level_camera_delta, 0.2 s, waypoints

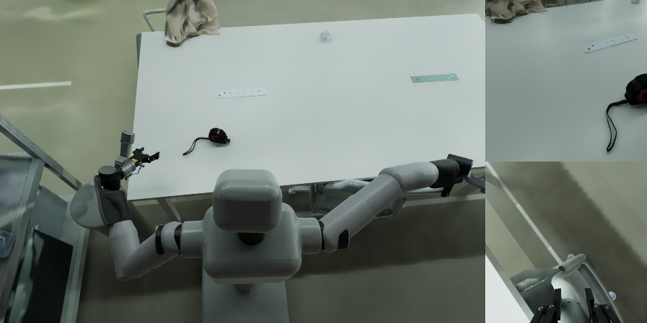R 891 1105 467, 40 92 0, -52 23 -82, 25. L -403 1097 646, 29 57 77, 94 -1 -35, 70. Camera 1243, 1 88 48, 100 -2 0

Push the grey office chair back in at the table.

R487502527500497500499
